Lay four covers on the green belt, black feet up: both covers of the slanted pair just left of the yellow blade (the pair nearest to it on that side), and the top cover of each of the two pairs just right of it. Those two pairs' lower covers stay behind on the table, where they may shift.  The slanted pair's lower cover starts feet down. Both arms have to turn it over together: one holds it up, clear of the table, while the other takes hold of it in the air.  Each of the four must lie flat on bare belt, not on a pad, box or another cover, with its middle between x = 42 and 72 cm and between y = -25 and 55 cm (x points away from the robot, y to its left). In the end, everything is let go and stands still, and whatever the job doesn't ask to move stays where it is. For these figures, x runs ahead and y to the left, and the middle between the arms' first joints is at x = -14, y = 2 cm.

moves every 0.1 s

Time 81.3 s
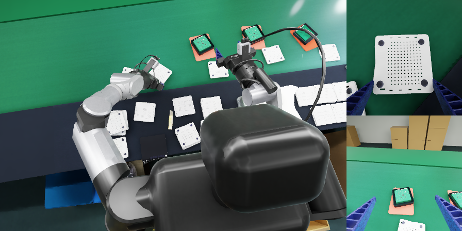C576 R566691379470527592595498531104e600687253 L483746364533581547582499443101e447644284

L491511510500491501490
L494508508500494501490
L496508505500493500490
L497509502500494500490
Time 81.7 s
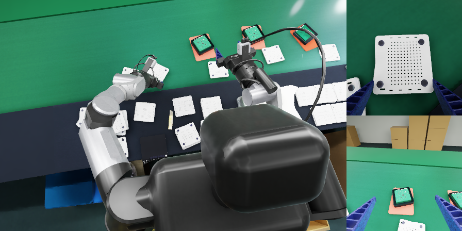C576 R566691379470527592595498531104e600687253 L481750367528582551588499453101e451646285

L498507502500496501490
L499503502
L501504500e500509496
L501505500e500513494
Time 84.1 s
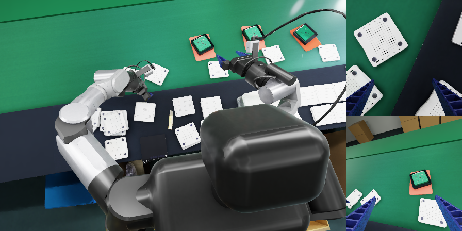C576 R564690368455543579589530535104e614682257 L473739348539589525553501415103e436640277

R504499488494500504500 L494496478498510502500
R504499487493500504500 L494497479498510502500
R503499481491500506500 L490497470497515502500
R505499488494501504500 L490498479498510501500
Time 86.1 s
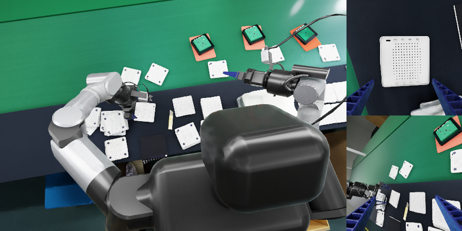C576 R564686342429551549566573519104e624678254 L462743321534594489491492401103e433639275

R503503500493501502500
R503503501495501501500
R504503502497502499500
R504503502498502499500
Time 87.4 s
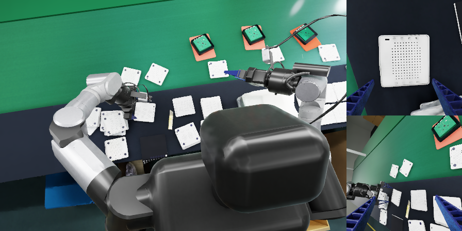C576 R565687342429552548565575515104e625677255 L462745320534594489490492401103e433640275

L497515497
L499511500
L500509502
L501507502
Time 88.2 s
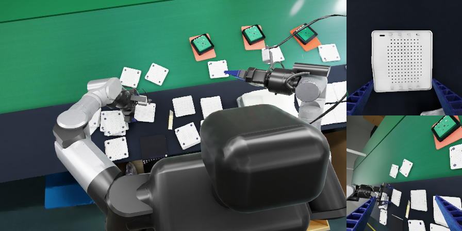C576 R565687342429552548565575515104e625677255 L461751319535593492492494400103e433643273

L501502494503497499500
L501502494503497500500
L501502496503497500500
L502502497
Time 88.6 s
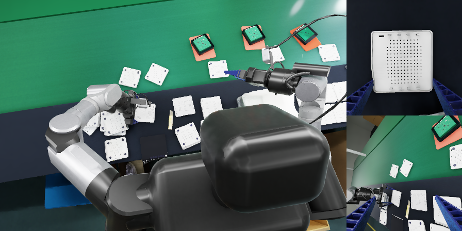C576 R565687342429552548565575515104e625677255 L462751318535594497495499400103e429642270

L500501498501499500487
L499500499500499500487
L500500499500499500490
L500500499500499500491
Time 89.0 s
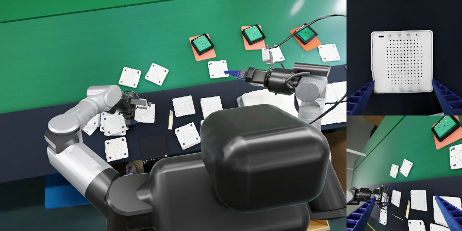C576 R565687342429552548565575515104e625677255 L462751317535594498495499400101e429642269

L500500499500500499491
hold
hold
hold
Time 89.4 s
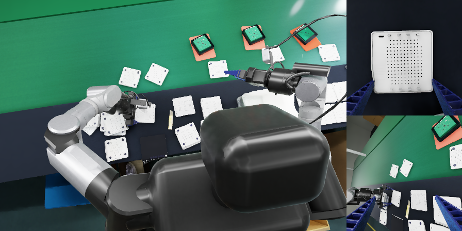C576 R565687342429552548565575515104e625677256 L462751317536593498496499400101e428642269

hold
R499500499497499502500 L500493500
R499500499495499504500 L500486500
R497501500492498506500 L503484502503501498490
R495501499490498508500 L504487501505502495490
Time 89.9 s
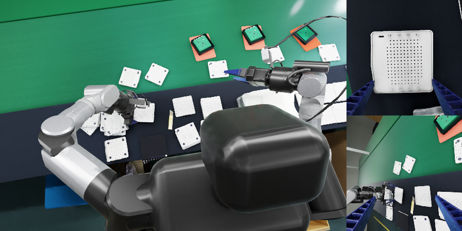C576 R564687342425551542559580509104e625676258 L461747317537593500495502400101e426639267

R493501499489498509500 L508481503508504491490
R490501498489497509500 L512474504511505488490
R487501498489497509500 L517469507512505488490
R486501497489497508500 L520469507511505488490
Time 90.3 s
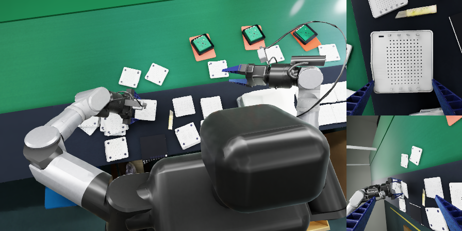C576 R560688341417547531549587497104e624676263 L466736319552585510489518402101e420636259

R490501498493498505500 L515479506508504492490
R490501498494499505500 L514480505507503493490
R486501496492498507500 L521473507508504491490
R487501496493498507500 L519476508508503492490
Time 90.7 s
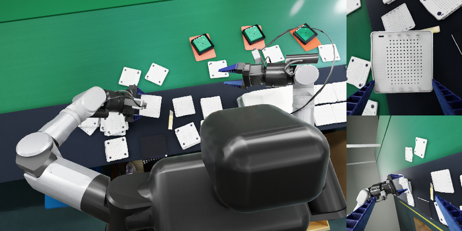C576 R556688340413543524541590489104e621677265 L473727321562577516487530406101e418635255

R487500496493498506500 L519477508508503492490
R485500495492498507500 L522474508508504491490
R485499496493498506500 L521475509508504492490
R485500496492498506500 L522476508508504492490
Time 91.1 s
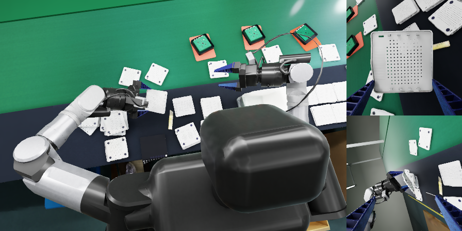C576 R550689338409538518534592480104e618678267 L481717324571567521486542411101e417636253

R483499495492498507500 L525474508509504491490
R485500495493498506500 L524475508508504492490
R484499494493497507500 L525476509508504491490
R483498494492497507500 L527475510509504490490
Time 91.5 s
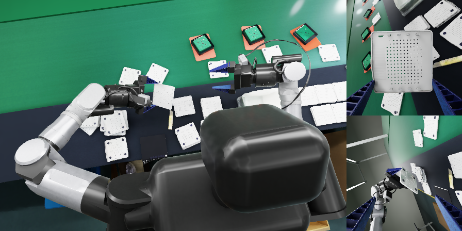C576 R544689336406531512526592471104e615679269 L490707328580555524487555417101e417638252

R485499495492498506500e496501503 L523479508507503492490
R484497494492498507500 L524480509508504492490
R482498493491498507500 L528477510510505490490
R485497495493498506500 L521483509507503491490
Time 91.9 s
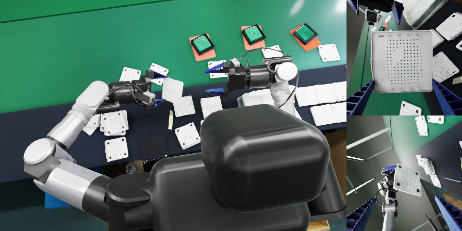C576 R538688334403523506519590460104e612679270 L500699331587542525489566425101e420644254

R486496494493498506500 L518486509507503492490
R486496493493498507500 L519487509508504492490
R486496493494498506500 L518488508507503492490
R492497496496499503500 L509493506504501495490
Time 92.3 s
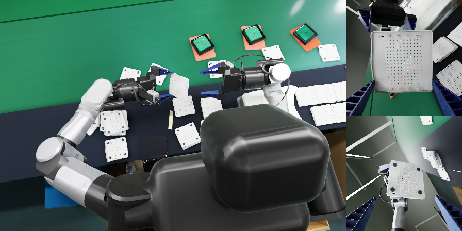C576 R533687332401516503513587452104e609681270 L507695334592531524493574433101e424650256

R494497497498499502500 L508495505504502495490
R494497498498499503500 L510494505506502494490
R494497498497499503500 L510495505505502494490
R496497497498499502500e503499501 L508496505504502496490
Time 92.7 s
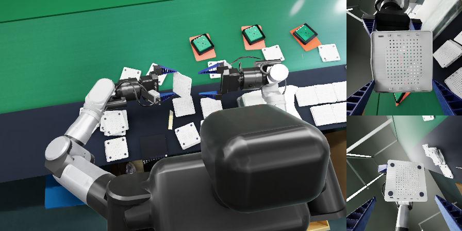C576 R531686331401513501511586449104e608681270 L511693335595523523496578438101e427655257

R496497497499499502500e504498500 L507496505503501496490
R498500499 L505495504503501497490
L505497504503501497490
L506498504504501496490
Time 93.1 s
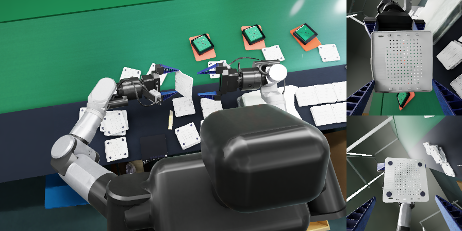C576 R530686330401512501510585449104e609681270 L513693337596518522498581441101e430658259

L507498504504502495490
L503499503502501497490
L501498503
L500496502
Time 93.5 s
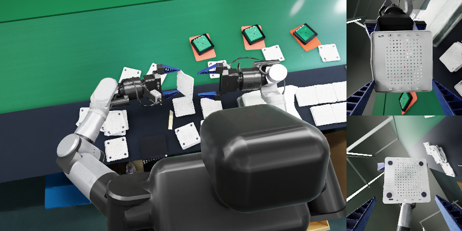C576 R530686330401512501510585449104e609681270 L514693337597515521500582443101e432660260

L501497502
L501497502
L501497501
L500498501
hold
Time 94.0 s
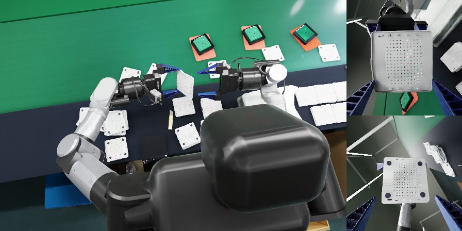C576 R530686330401512501510585449104e608681270 L514693337597514521500582443101e432660260

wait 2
R495499498
R489498497499500501500
R486498495
R487499495
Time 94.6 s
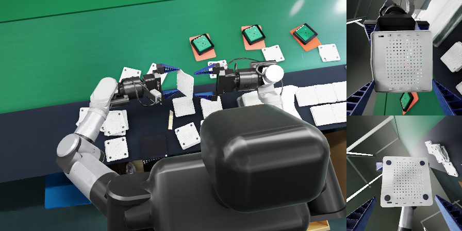C576 R526685329401511501509585448104e607681270 L514692337597514521500583444101e432660260

R493499497
R495499497
R494498496
R493498495e505500496
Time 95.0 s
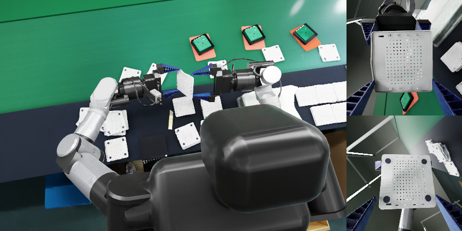C576 R524684328401511501509585448104e606682269 L514692337597514521500583443101e432660260

R496501496e506499496
R500504496
R500503497499501500500
R500502498
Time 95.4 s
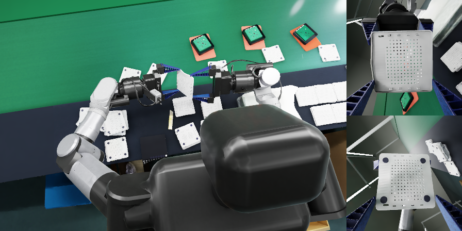C576 R523685327401511501509585448104e607682267 L514692337597514521500583444101e432660260

R499501497498502502500
R497500497497503504500
R498500497496503505500
R498500498496503504500e503502491
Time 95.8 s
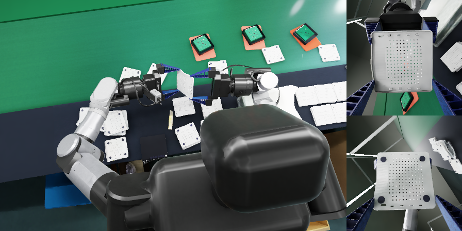C576 R522685326400506505502583444104e606684264 L514693337597514521500583444101e432660260

R499500499498502502486e505500495
R500502498500500500486
R501501499500500500490
R501501499500500500491
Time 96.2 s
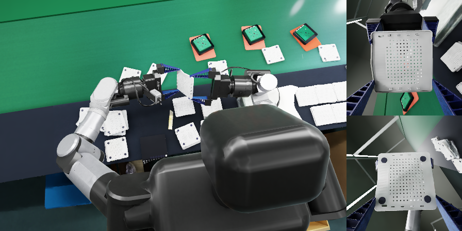C576 R522685327400504506500582443101e607684263 L514693337597514521500583444101e432660260

R501501498500499500491
R501501499
R500500499
hold
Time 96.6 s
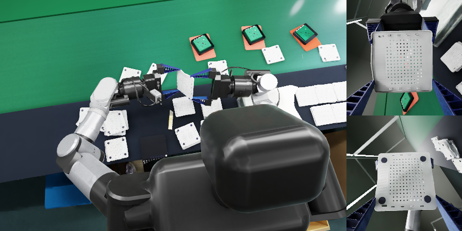C576 R522685326400504506500582443101e607683263 L514692337597514521500583444101e432660260

hold
L500500500500500500514
hold
hold
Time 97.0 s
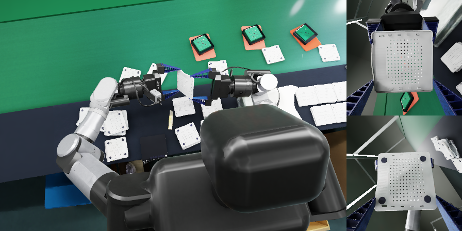C576 R522685326400504505500582443101e607683263 L514692337597514521500583444103e433660260

hold
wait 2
L499500499502498497500
L497499499504497495500
L497500498505496494500
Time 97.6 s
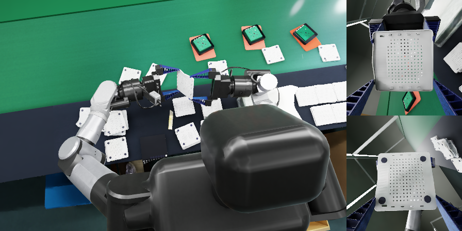C576 R522685326400504505501582443100e607683263 L514692337597509524505584447103e433662257

L497500497505496494500
L497501496503498497500
L497503495
R501501505503500497490e509495505 L492499492
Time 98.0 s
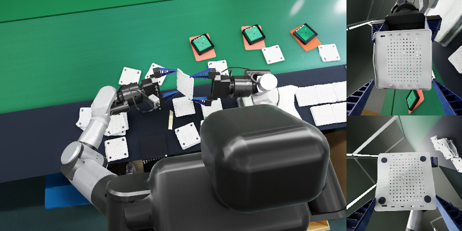C576 R522686326400505505502582443100e608683264 L512693336596504527511586450104e433665254

R502502509505500494490e511493511 L485496489
R502503515509499490490 L487496491498499501500
R502506519511498487490 L493498492495498502500
R502507522512498487490 L494500490492497503500
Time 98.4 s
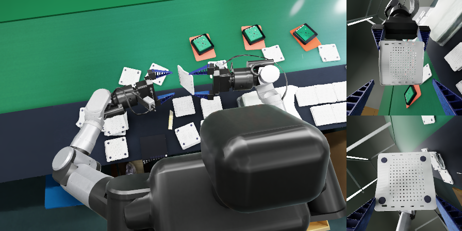C576 R523688332402521504517587454100e612679272 L507691333595508530510583445104e428662249

R502510522512498487490 L492502486489496504500
R502513522511498487490 L494505482488496505500
R501514523511498486490 L497507481488496505500
R500517523512498486490 L500510479488496505500
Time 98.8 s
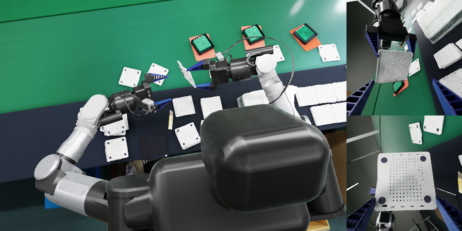C576 R524695341409540506536588470100e612674281 L504693328592520535510573432104e421654243

R500517523512497487490 L501513477488496505500
R500520522511498487490 L503515476488496505500
R500520522512498487490 L504517476488496505500
R499522521512497486490 L506518475488496504500
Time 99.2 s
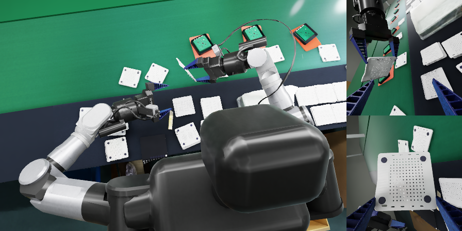C576 R524704350418556511555582487100e610669288 L504699320587533538512560421104e416646239

R499522522511498486490 L507519474488496504500
R499523521511498487490 L509521474488497505500
R498525519511498487490 L509521474488497505500
R497526518511497487490 L510522474488496505500
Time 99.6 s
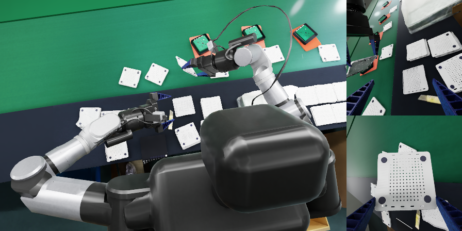C576 R525715359431570520572570502100e606666292 L507708310581545537515546412104e414639241

R496525517512497487490 L510523474488496505500
R497526517511498487490 L511523475489497504500
R496526514511497487490 L510524476489497505500
R496527514511497486490 L511525476488496505500
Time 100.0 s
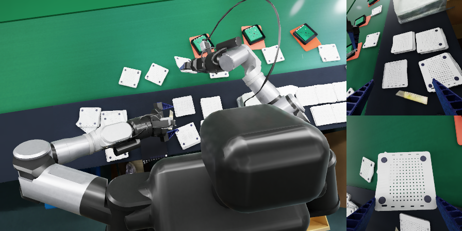C576 R525726366446579530584552515100e600666295 L510718302575557535519531407104e416633251

R496527513511497487490 L511524476488496505500
R496526511511497487490 L510524477487497505500
R497527510511498487490 L510524479487497505500e514503524
R495526508511497487490 L509523482488496505500e513508519
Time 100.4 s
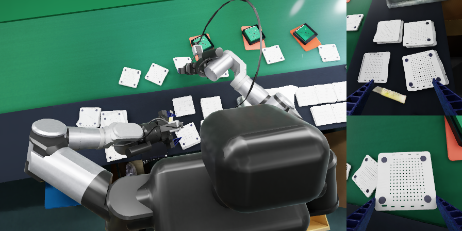C576 R525737372462582543592530526100e593667295 L514729294568568528525515404104e422632264

R497527507511497486490 L509522482488496504500
R497525505510498487490 L507520485489497504500
R497521502509498489490 L504517490491496504500
R498515501506498492490 L502512494494497503500
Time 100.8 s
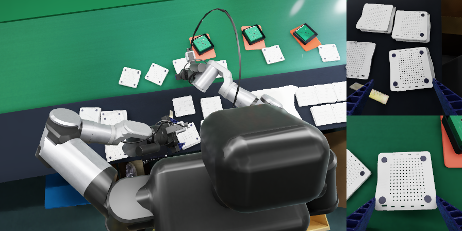C576 R524747374475581553595509531100e585668294 L517736289563575522530502405104e428634271

R498511500504498495490 L502511494493498503500
R498507501504499496490 L501512495492498504500e507505506
R497506499503499497490 L501510497494498503500e504507502
R497505499502499498490 L502506499496498501500
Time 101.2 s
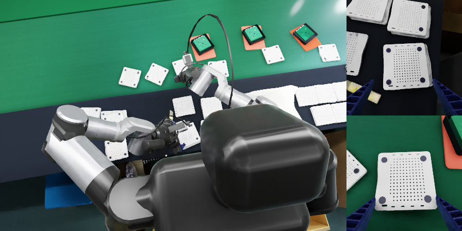C576 R524750374479579557595501533100e582669293 L517740287559579516534494406104e431635274

R499505499 L501504498497499501500
R498506499e498496504 L500504498497499501500e500504499
R497507499e497495505 L500504498497499501500e499505497
R501506502 L500503500498499501500
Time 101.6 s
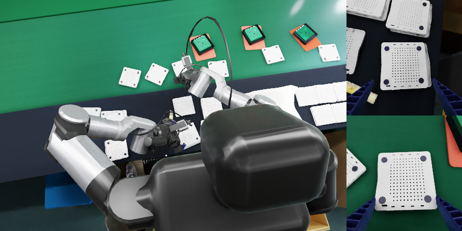C576 R524752374480579558594501533100e581668293 L517741286557581514536490407104e432636275

R501505501 L500503500
R498502500
R496500499
R497499500
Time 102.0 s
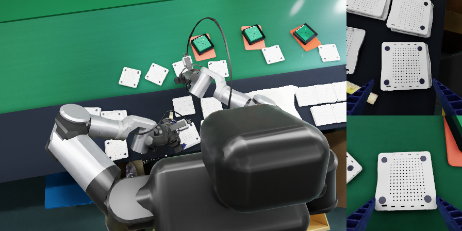C576 R525753374480579558595500533100e580668294 L518742287557581514537490407104e432637275

R498500500
R497500499
R498500499
hold
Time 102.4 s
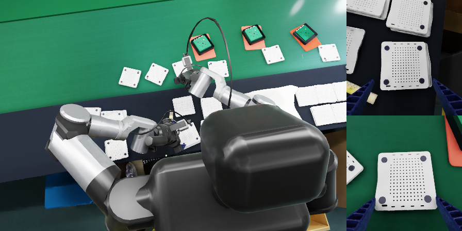C576 R524753374480579557595501533100e580668293 L518742286557581513536490407104e432637275

hold
hold
R500499500500500500514 L499509499499499499500
L499518498498498498500
R500493500 L500517499
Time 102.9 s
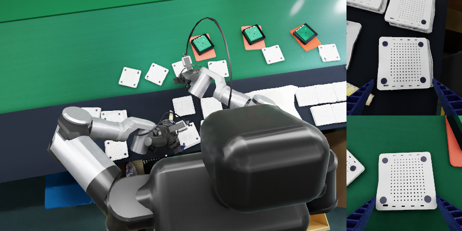C576 R524753374479579557594501533103e581668294 L517747286557581513537488408104e432640274

R501489500 L501512501
R501485500 L502506500e496513490
R503484499 L503502498502500500500e493513486
R506477496 L503500498503498501500
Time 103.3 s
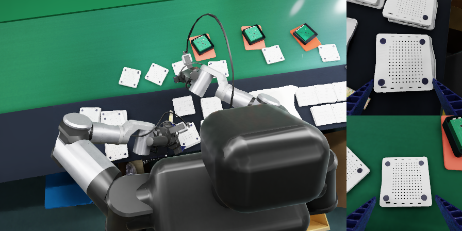C576 R524746373480579557594500533103e584667295 L517750285557581514537490408104e431645270

R508474493e524495506 L504499497502498501500
R504482496e517494505 L503499498
R504486495 L503499499501497500500e495511487
R506486494 L503499499502497500500e494513484
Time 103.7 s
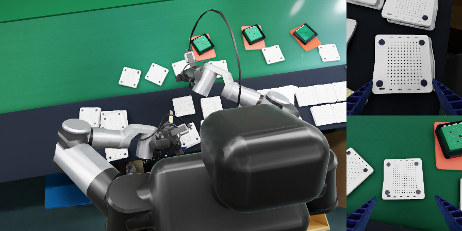C576 R527739371479579558594500533103e591666296 L518750284555581518540493408104e430649267

R507488494 L502499497
R505490495 L501499500502499500500
R504492497 L501499500
R504493498 L502499499501499500500
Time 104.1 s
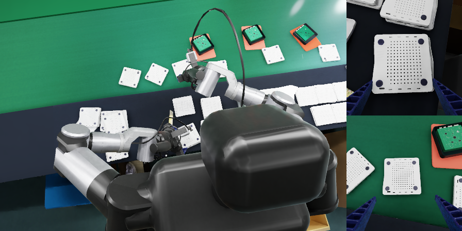C576 R528735369479579558594500534103e595666296 L519750284555581520540495409104e429652264

R505494497 L501499501501499501500
R505494497 L501499500501499500500
R504495498 L503498500502499500500e498507491
R504494498 L502499500e498508490
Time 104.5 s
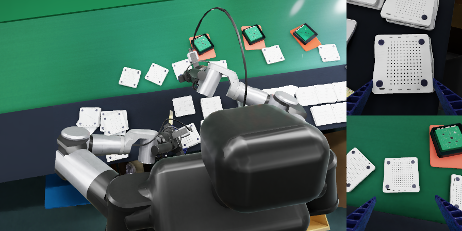C576 R529733368479579558594500534103e597665296 L519750283554581522541497409104e429653262

R504497499
R502499500 L500500501501499500487
R502500500 L499500500501499500487
R502500500 L499500500500500501490
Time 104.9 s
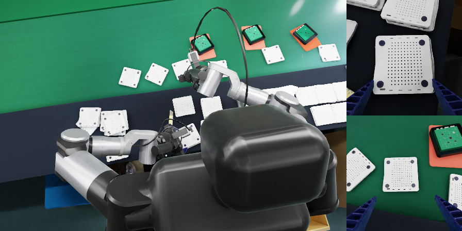C576 R529732367479579557594500534103e598665296 L519750283554581523542497409101e429654260

R502500500 L499500500500500501490
R502500501 L500501500501500500491
hold
hold
